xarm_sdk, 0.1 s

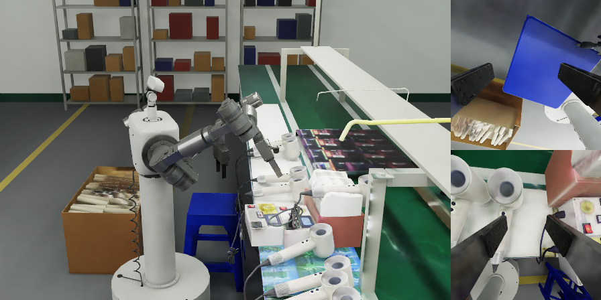R 443 -428 156, 46 -24 -85, -31 -95 10, 56. L 477 431 -194, 2 1 -100, 1 -100 -1, 94. Base. Camera -387 -2150 947, 31 89 -34, 95 -33 0
right.set_servo_cartesian([442.9, -427.9, 156.2, 173.0, -30.7, -14.5])
right.set_gripper_position(506)
left.set_servo_cartesian([477.0, 430.9, -194.4, -179.2, -0.9, 0.7])
left.set_gripper_position(850)
base.move(0.0, 0.0, 0.0)

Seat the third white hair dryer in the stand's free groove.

right.set_servo_cartesian([426.5, -455.9, 182.0, 174.7, -28.8, -8.7])
left.set_servo_cartesian([477.1, 431.1, -194.3, -179.2, -0.9, 0.8])
